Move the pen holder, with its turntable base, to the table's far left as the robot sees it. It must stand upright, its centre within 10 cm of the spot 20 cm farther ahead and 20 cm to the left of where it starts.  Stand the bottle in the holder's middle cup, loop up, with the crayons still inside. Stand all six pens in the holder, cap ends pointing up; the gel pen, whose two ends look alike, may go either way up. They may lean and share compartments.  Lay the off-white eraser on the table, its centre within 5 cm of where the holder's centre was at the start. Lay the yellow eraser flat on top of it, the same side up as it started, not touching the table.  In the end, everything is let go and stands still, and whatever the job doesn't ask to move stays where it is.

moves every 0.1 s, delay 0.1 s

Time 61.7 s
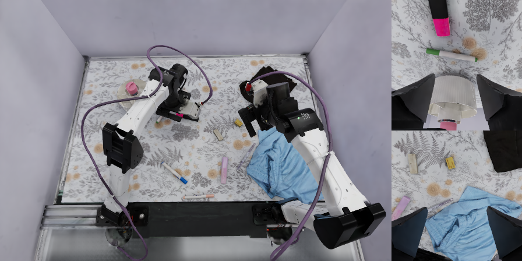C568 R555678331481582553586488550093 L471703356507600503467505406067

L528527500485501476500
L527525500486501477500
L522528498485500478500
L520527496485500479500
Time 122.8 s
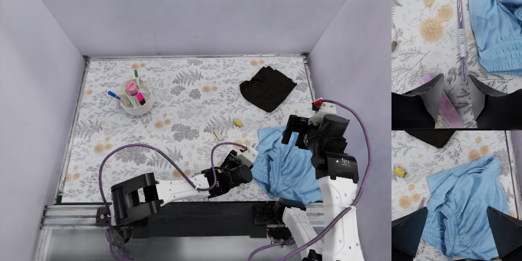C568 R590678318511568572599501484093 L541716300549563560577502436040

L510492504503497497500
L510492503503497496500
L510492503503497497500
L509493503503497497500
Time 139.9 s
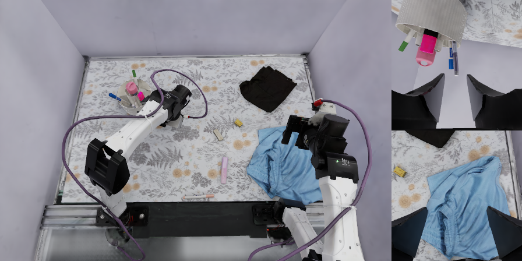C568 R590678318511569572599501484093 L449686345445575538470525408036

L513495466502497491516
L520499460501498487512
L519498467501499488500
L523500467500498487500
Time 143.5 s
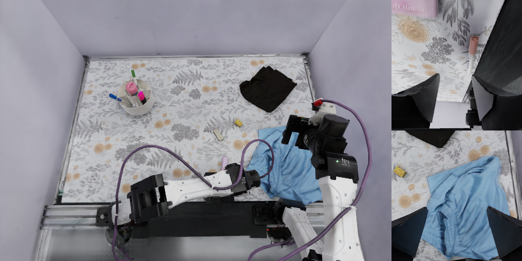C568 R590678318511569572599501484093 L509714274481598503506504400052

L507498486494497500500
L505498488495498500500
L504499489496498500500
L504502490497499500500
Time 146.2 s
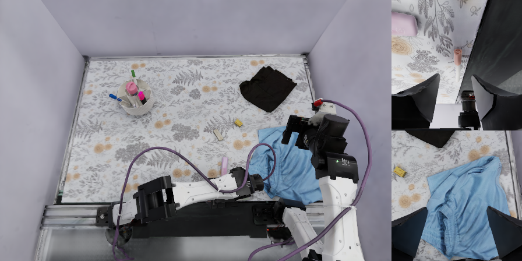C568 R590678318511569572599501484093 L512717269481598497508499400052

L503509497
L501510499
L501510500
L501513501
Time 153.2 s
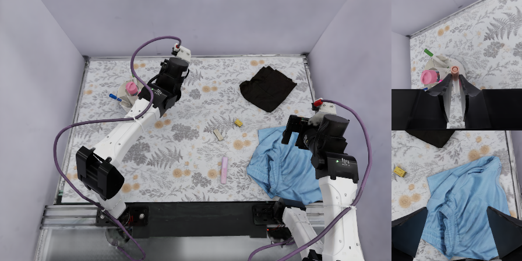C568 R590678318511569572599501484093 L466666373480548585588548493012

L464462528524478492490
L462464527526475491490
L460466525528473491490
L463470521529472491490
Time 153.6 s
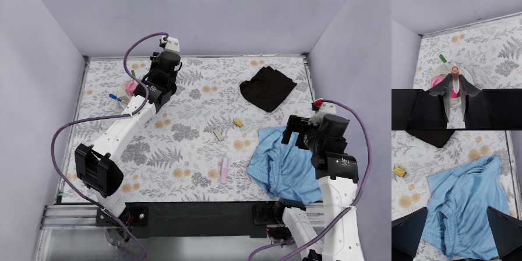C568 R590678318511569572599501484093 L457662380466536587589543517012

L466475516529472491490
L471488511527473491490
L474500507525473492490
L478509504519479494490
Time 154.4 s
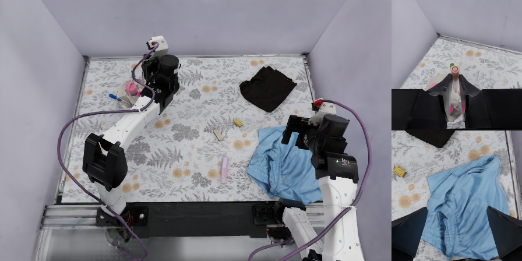C568 R590678318511569572599501484093 L449665384444517581581529551012

L490501501508494497490
L491502501507494497490
L491505500506495498490
L490506500506495498490
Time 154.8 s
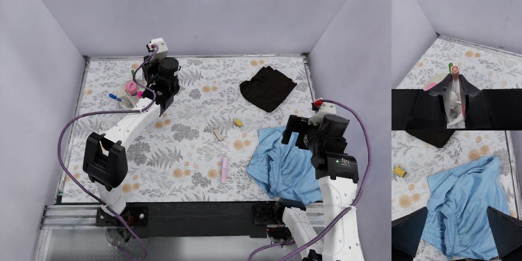C568 R590678318511569572599501484093 L449667384443515581581526552012

L490504500506495498490
L491500500506495498490
L491497500506495498490
L491496500505495499490
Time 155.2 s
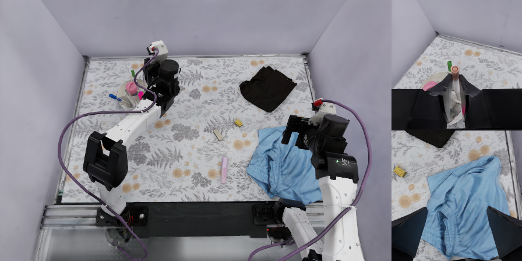C568 R590678318511569572599501484093 L449668384443515581581526552012

L491497500505495499490
L490497500505495499490
L491498500504495499490
L493498500503496499490
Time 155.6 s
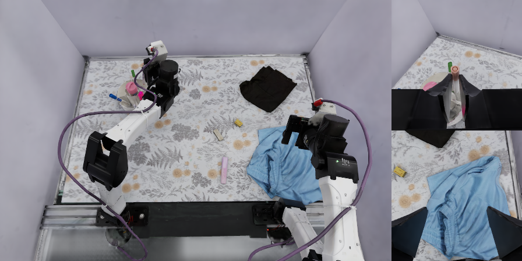C568 R590678318511569572599501484093 L448668384441513580580524555012

L496498500
hold
hold
hold
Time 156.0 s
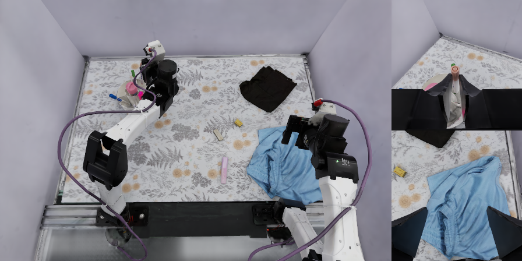C568 R590678318511569572599501484093 L446668384439512578579522558012

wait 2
L501509499
L501518497499501500490
L501528497
L502532498
L502531500
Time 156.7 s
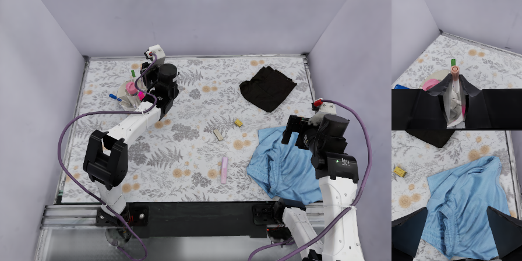C568 R590678318511569572599501484093 L446673383439513578578524557012

L502529500
L501524499
L502516499503501499490
L502511500503501499490
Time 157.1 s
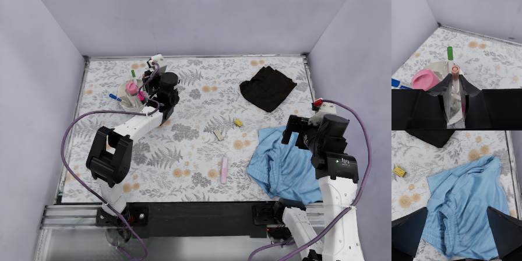C568 R590678318511569572599501484093 L445684381439513578578525557012

L502509500503501499490
L502509500
L501510499
L501510500
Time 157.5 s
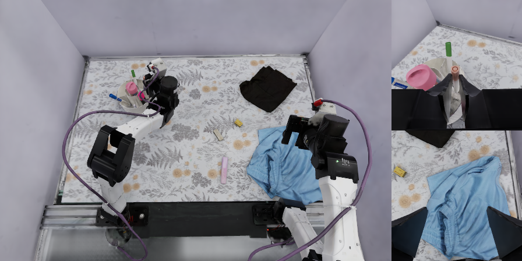C568 R590678318511569572599501484093 L445686381439512578579523558012

L501510499
L501510499
L501508499
L502505500
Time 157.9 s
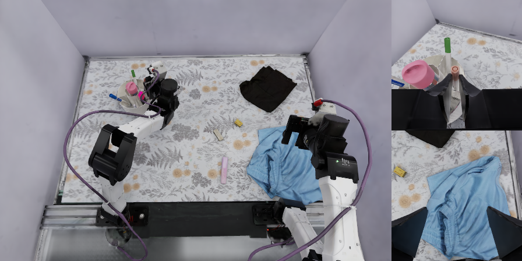C568 R590678318511569572599501484093 L445689381439512578579522558012

L502502500
L502501500
L502501500
L502501500
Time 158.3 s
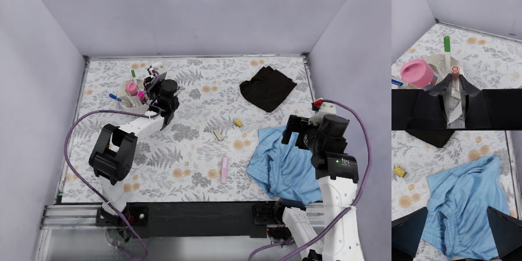C568 R590678318511569572599501484093 L445690381439512578579522558012

L502502500
L501502500
L501502500
hold
hold
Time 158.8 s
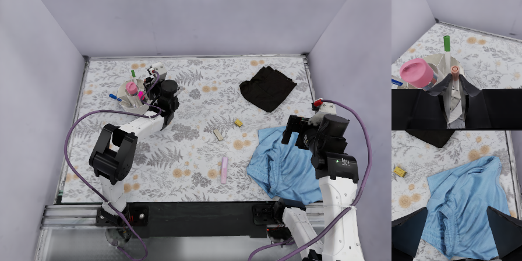C568 R590678318511569572599501484093 L445690381439512578579522558012

hold
hold
L501500501500501500522
L501500501500501500522
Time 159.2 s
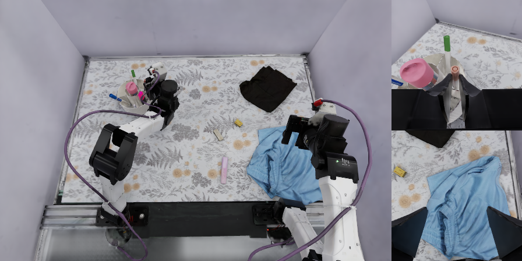C568 R590678318511569572599501484093 L445690381439512578579522558012

L501500501500501500521
hold
hold
hold
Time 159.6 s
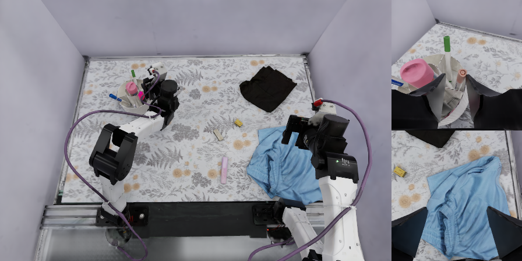C568 R590678318511569572599501484093 L445690381439512579579522558033

hold
L509496489
L517491479
L525486470499502499500
L531476463499503498500
L523470468501501497500
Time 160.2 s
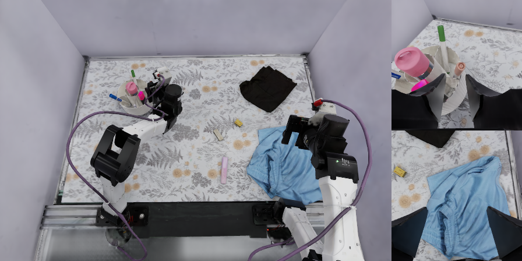C568 R590678318511569572599501484093 L452693375443515581581527552033

L520471468499504495530
L520480467495508495530
L516489469493508496522
L525493469491512495500
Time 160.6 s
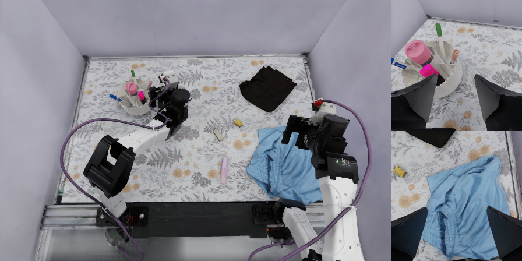C568 R590678318511569572599501484093 L459686367450518585586525545062

L530496469489514494500
L527500471489513494500
L530503468488513494500
L531504467487512493500
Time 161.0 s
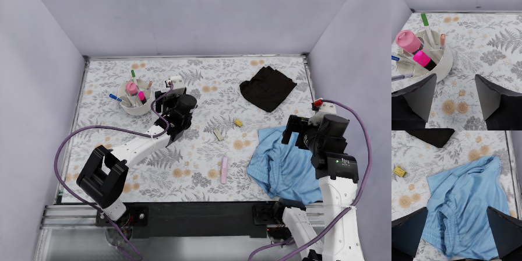C568 R590678318511569572599501484093 L467687361461527588591524533062

L529504468487511493500
L532502468487511493500
L534498469487510491500
L535493471489509490500
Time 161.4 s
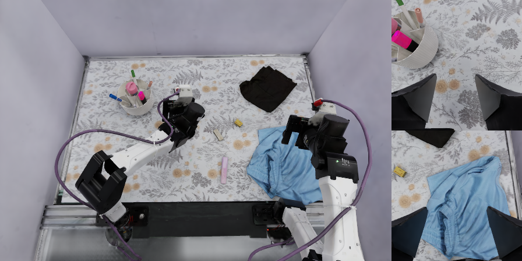C568 R590678318511569572599501484093 L476693352473542587595526517062

L537492469488508490500
L536494468487508490500
L535496468486507491500
L535500467485506492500
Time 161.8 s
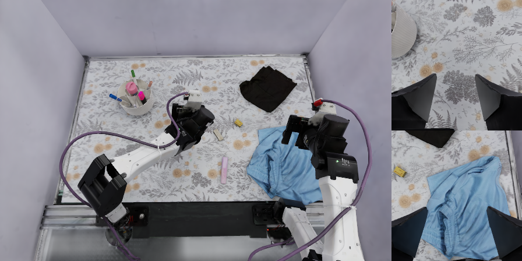C568 R590678318511569572599501484093 L489694343487556582598519503062

L535504466483506493500
L534508466482505494500
L533510465481504495500
L533509463480503495500
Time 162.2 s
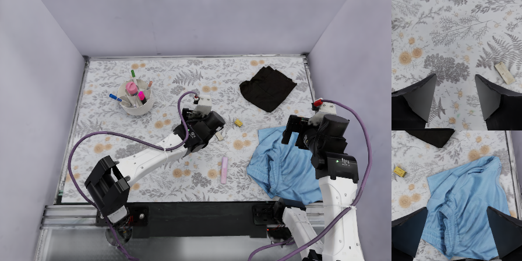C568 R590678318511569572599501484093 L499697336495567574599513494062

L531507465481503495500
L530507463480502496500
L529507462479502497500
L526505465480501498500
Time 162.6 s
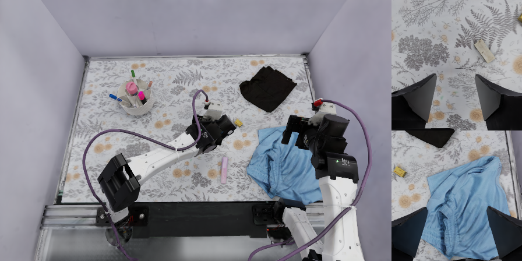C568 R590678318511569572599501484093 L509701327502579561599507488062

L525507463478500498500
L524508461476499499500
L518505467480499500500
L518507465478498501500
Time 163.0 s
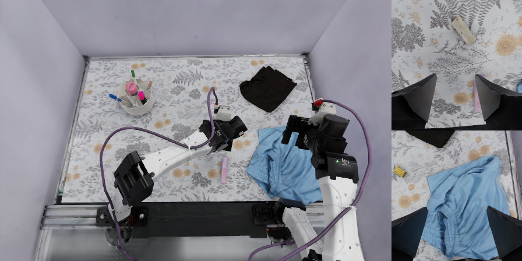C568 R590678318511569572599501484093 L519705319505589545599501485062

L515508463477498502500
L513503470481497502500
L509505471480497503500
L504505473481497504500
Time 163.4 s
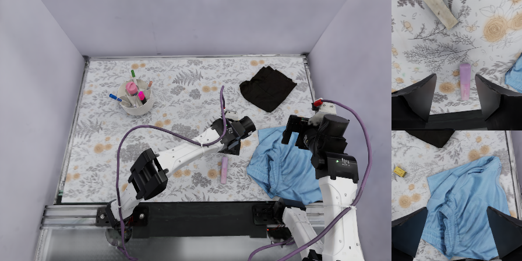C568 R590678318511569572599501484093 L525709312505596528599498486062

L504503475481496504500
L500501480486497504500
L497500482487496504500
L495499485488496504500
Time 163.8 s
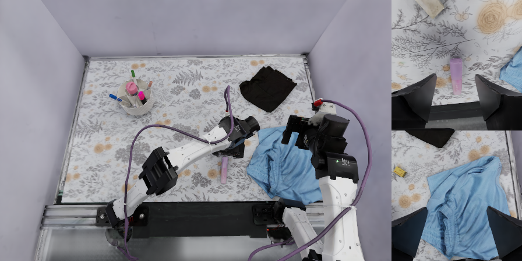C568 R590678318511569572599501484093 L529713308504599514599498487062

L497498488488496503500
L497499489490497504500
L494500490491497504500
L493500492492497504500
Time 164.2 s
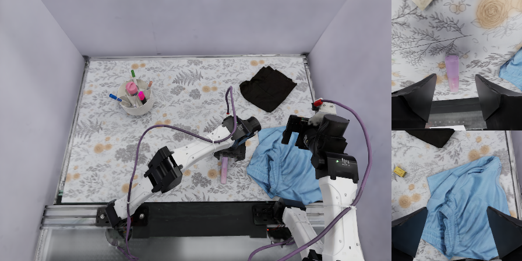C568 R590678318511569572599501484093 L530716305503600505599498488062

L493498493493496503500
L494496496495496503500
L493494497497496503500
L493492498498497502500
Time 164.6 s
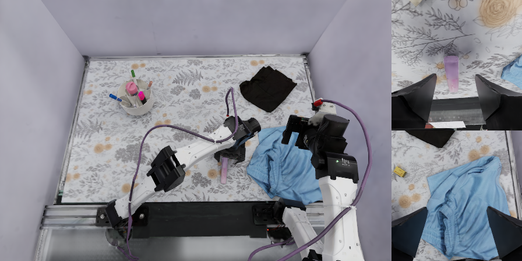C568 R590678318511569572599501484093 L530718304501600500599499489062

L493491498498497502500
L493491498498497502500
L493491499498497502500
L493491499499498502500
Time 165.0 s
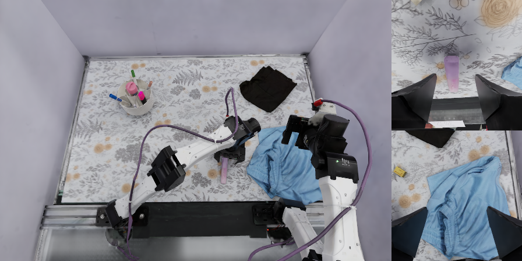C568 R590678318511569572599501484093 L530718303500600500599500490062

L495492500
L497496499
L499496499
L501497500
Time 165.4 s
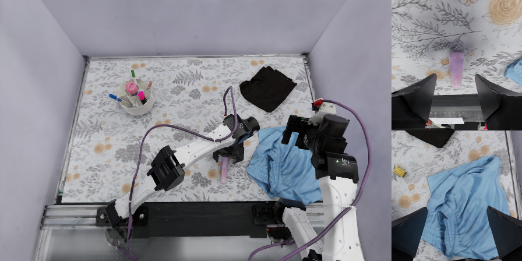C568 R590678318511569572599501484093 L528716303498600498600501492062

L501498501
hold
hold
hold
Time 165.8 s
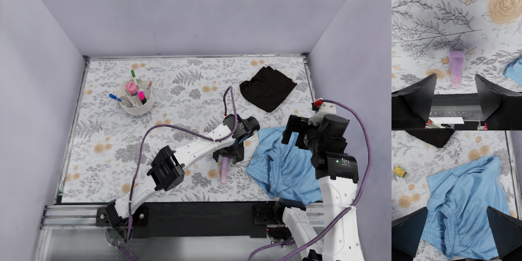C568 R590678318511569572599501484093 L528716303499600498600501492062

hold
L501502502
L502505503500502499500
L502508504
L502508504
L502511504
L501514503
L500515502
L498518501
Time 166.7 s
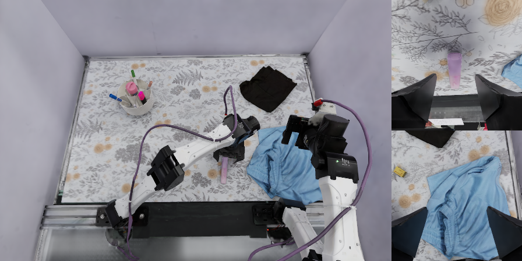C568 R590678318511569572599501484093 L529717304500600499600500491062

L498517501
L498515501
L499514501
L499514501
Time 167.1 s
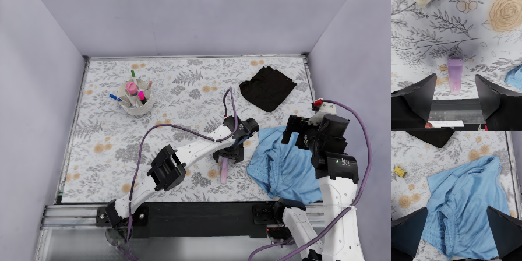C568 R590678318511569572599501484093 L529720304499600499600501491062

L499512502
L499512501
L499511501
L498511501
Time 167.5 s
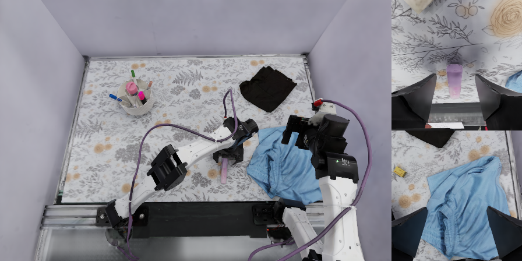C568 R590678318511569572599501484093 L529722304499600499600501491062

L498509501
L498507501500502500460
L497507500500502500460
L500500500500500500460
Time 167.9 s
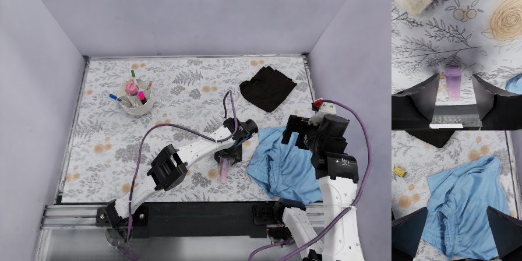C568 R590678318511569572599501484093 L530724304500600499600500491039

L500500500500500500475
L499500500500500500478
L499500500500500500478
L499500500500500500478
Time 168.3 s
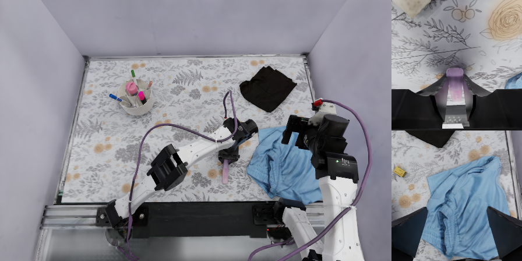C568 R590678318511569572599501484093 L530724304501600499600499491022

L499489501502500500490
L498478501504500500490
L495466505511498499490
L493457509518497498490
L487449515525496496490
L484446520529496495490
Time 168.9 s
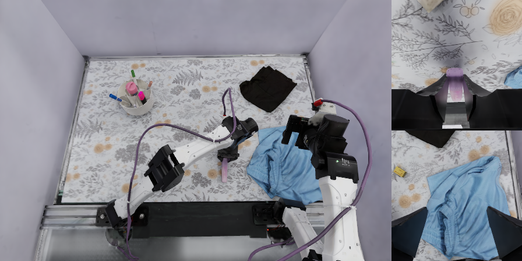C568 R590678318511569572599501484093 L527717305500600505600501493022

L482450526531496494490
L481455532532495495490
L475461537532495495490
L472462541532494496490
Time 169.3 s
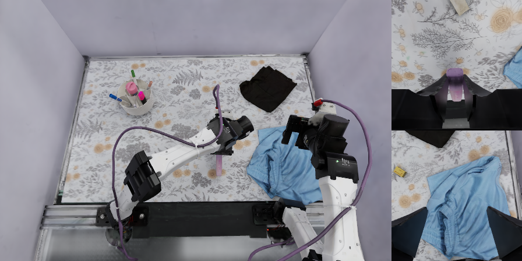C568 R590678318511569572599501484093 L520700311504594533600497496022

L466460545533495495490
L464456551534495495490
L458456554535495495490
L457454556535495495490
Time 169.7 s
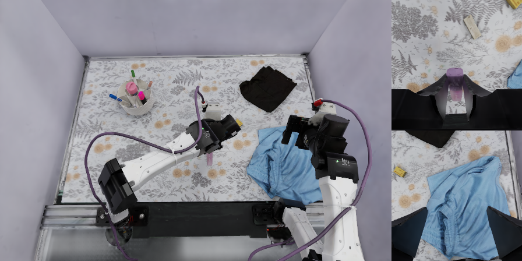C568 R590678318511569572599501484093 L510692318505585553600494499022

L461460551532495496490
L466462546530496496490
L469466542528496497490
L480476531521498498490
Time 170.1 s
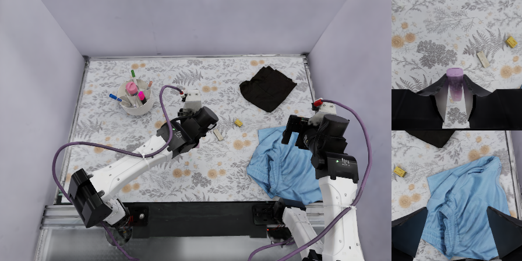C568 R590678318511569572599501484093 L496681330506569572600490501022

L479474531520497498490
L477473531521497498490
L469472533522497498490
L474475527519497498490
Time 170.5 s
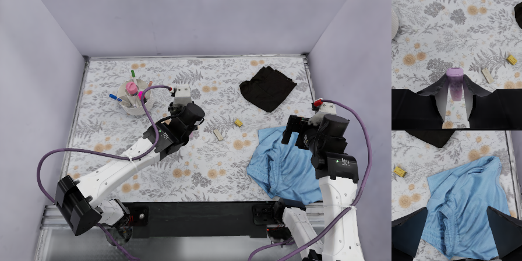C568 R590678318511569572599501484093 L489677337506558581599489501022

L474470528521497497490
L475470528521497497490
L468472529522497497490
L475474525519497497490
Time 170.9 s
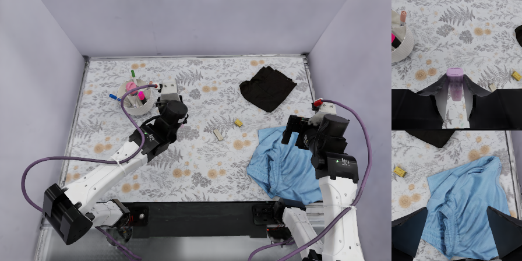C568 R590678318511569572599501484093 L478671344503544590599487503022

L476472524520499496490
L478470524521500496490
L472471526522500496490
L478474521519500496490
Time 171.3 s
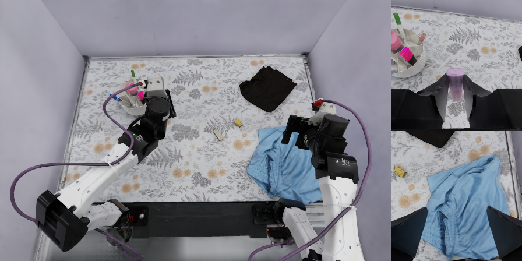C568 R590678318511569572599501484093 L470667350501533594599486505022

L479471521521501496490
L480469520522502496490
L473469522523501496490
L466467523523500496490
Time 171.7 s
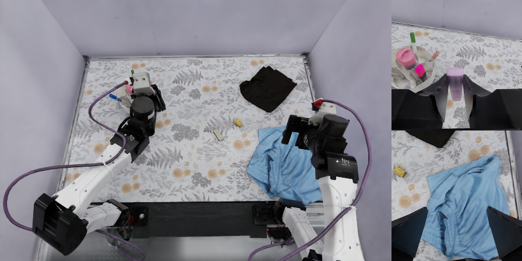C568 R590678318511569572599501484093 L461663356498520598598483505022

L467465522523501496490
L469464521522502497490
L469466520518504498490
L469470519513504499490
